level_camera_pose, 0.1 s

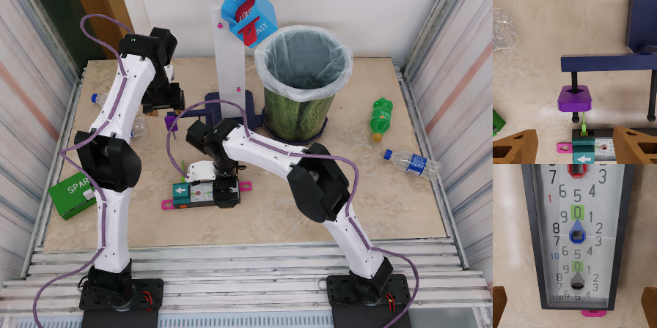R -62 909 443, -4 100 -2, -7 1 100, 93. L -217 779 602, -2 100 10, 100 1 9, 47. Camera 967, 0 87 49, 100 1 0
R485727361496600498493501600093 L446695400498600510600501509047

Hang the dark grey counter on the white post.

R484732361496600499493500600093 L446695400498600509600501509048
